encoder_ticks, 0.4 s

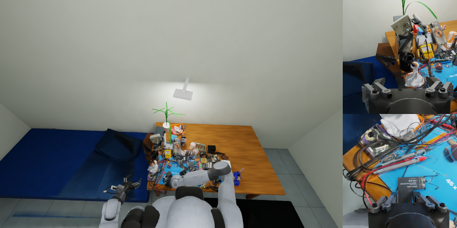R joints 2 73 -86 97 106 -22 43, 343 82 12, 26 26 -93, 71 -70 0, 30. L joints 121 -70 -71 -137 -27 29 28, 305 325 261, 79 -23 -56, -28 -96 -1, 90. Camera -48 72 1364, 69 -1 -72, 3 -100 3
2074,2878,1071,3157,3250,1794,2540,30,3420,1251,1242,493,1746,2373,2367,90

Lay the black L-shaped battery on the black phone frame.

2081,2873,1074,3168,3256,1791,2546,0,3420,1251,1242,493,1746,2373,2367,90
